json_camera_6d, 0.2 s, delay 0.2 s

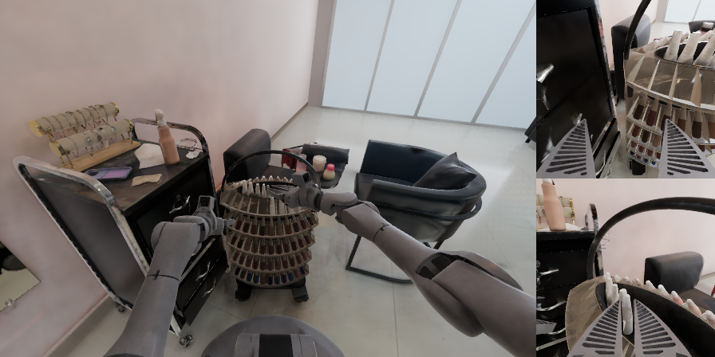R 15 45 902, -66 -12 74, 73 -37 58, 18. L -205 169 873, -1 11 99, 100 2 1, 119. Base. Camera 1314, 1 -83 -55
{"right": {"position": [0.015, 0.045, 0.902], "rotation": [-0.207, -0.920, -0.333, 0.725, -0.373, 0.578], "gripper": 0.018}, "left": {"position": [-0.205, 0.169, 0.873], "rotation": [0.019, -0.994, 0.105, 1.000, 0.020, 0.009], "gripper": 0.119}, "base": [0.000, 0.000, 0.000]}

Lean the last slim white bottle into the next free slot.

{"right": {"position": [0.005, 0.040, 0.910], "rotation": [-0.205, -0.920, -0.335, 0.725, -0.373, 0.579], "gripper": 0.018}, "left": {"position": [-0.205, 0.169, 0.873], "rotation": [0.019, -0.994, 0.106, 1.000, 0.020, 0.009], "gripper": 0.119}, "base": [0.000, 0.000, 0.000]}
